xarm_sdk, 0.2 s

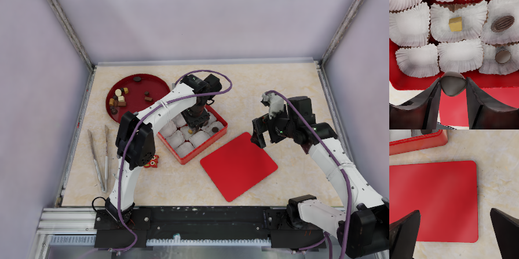R 266 -197 167, 53 46 -71, 54 -83 -14, 88. L 329 42 112, 20 17 -97, 54 -84 -4, 31. Camera -158 16 959, 49 3 -87, 1 -100 -3
right.set_servo_cartesian([265.5, -197.3, 167.0, -168.5, -43.8, 24.7])
right.set_gripper_position(841)
left.set_servo_cartesian([328.7, 42.2, 111.6, -177.6, -15.0, 31.9])
left.set_gripper_position(295)

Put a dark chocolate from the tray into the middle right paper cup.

right.set_servo_cartesian([265.4, -197.2, 167.1, -168.5, -43.8, 24.8])
right.set_gripper_position(848)
left.set_servo_cartesian([323.9, 38.1, 114.3, -178.9, -16.0, 37.2])
left.set_gripper_position(192)
